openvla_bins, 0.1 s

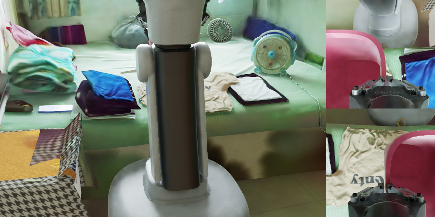R 155 -346 1654, -14 85 51, -97 -1 -25, 5. L -66 -322 1599, 14 97 18, -97 17 -15, 4. Camera 1149, 0 -91 -42

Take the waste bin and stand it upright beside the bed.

127 128 127 127 127 129 0 128 126 128 128 128 127 110
